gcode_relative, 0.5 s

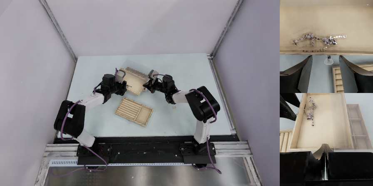R 396 -3 115, 49 85 -19, 87 -50 2, 0. L 389 147 96, 70 -41 -58, -50 -87 2, 52. Camera -177 4 972, 51 2 -86, -1 -100 -3

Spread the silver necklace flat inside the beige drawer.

T1 G91 G1 X-0.4 Y-0.8 Z39.7 A2.3 B-4.4 C-0.1 S0.0
T2 G91 G1 X-7.3 Y4.9 Z30.0 A-1.5 B-4.5 C0.4 S52.2
